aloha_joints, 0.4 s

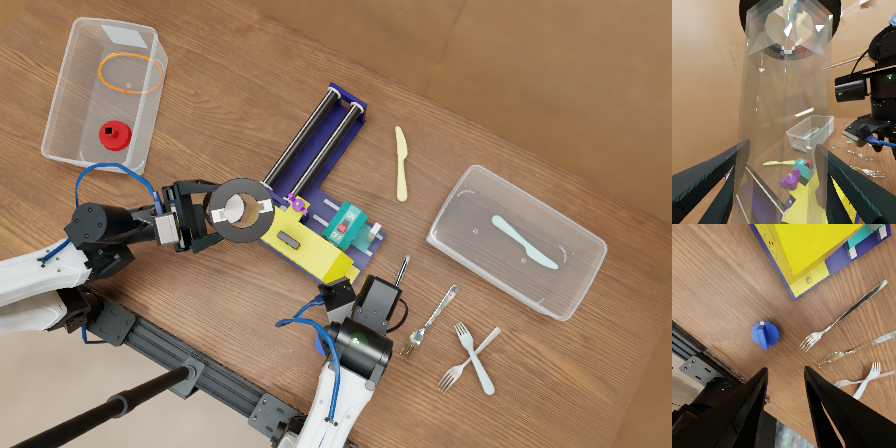R joints 4 78 63 -74 0 -49, 222 -237 140, -3 0 -100, 79 -61 -2, 39. L joints -25 72 25 62 28 12, 307 22 293, 59 -79 18, -74 -62 -27, 65. Camera 271 -180 959, 14 8 -99, 49 -87 0
[-0.429, 1.260, 0.444, 1.084, 0.491, 0.201, 0.69, 0.072, 1.369, 1.092, -1.296, -0.006, -0.861, 0.42]

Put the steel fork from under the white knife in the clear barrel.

[-0.429, 1.260, 0.444, 1.084, 0.491, 0.201, 0.26, -0.008, 1.517, 1.210, -1.246, -0.008, -0.666, 0.34]
